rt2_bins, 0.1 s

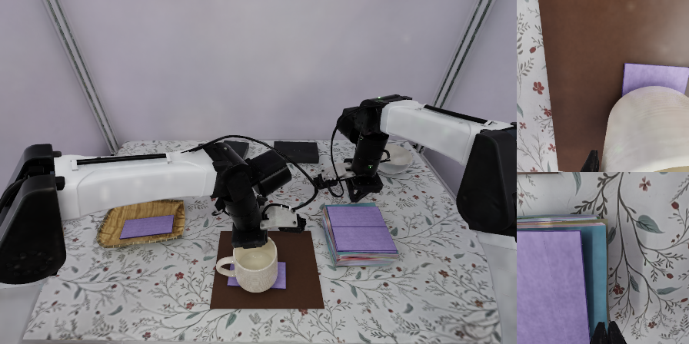R 410 -242 85, 0 0 -100, 100 3 0, 0. L 277 3 78, 14 -18 -97, -99 -4 -14, 10. Camera -81 -20 578, 77 4 -64, 4 -100 -1

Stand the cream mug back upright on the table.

0 128 128 128 128 128 128 255 124 139 127 130 129 128 255
